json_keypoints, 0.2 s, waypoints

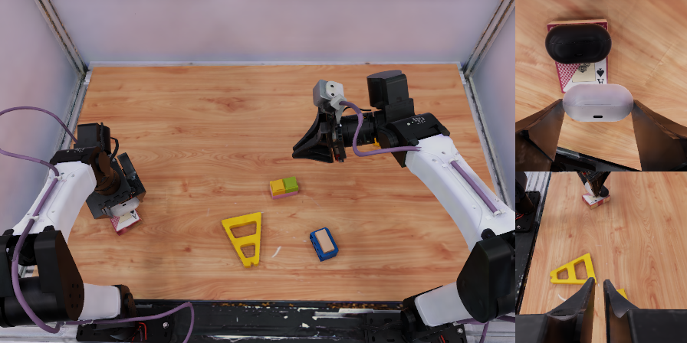R 284 -54 264, 0 97 -26, 100 0 -2, 12. L 253 334 82, 28 12 -95, 52 -85 5, 68. Camera -160 -5 943, 50 3 -86, 2 -100 -3
{"right": {"points": [284.4, -170.4, 294.9, 268.2, -54.4, 264.4, 299.9, -54.5, 263.8]}, "left": {"points": [219.0, 319.6, 196.3, 276.1, 296.4, 84.2, 230.0, 371.8, 80.0]}}

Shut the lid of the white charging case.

{"right": {"points": [284.2, -170.0, 296.0, 268.3, -54.5, 263.8, 299.3, -54.5, 263.3]}, "left": {"points": [209.9, 323.5, 198.8, 252.0, 324.0, 83.9, 225.7, 363.6, 84.3]}}
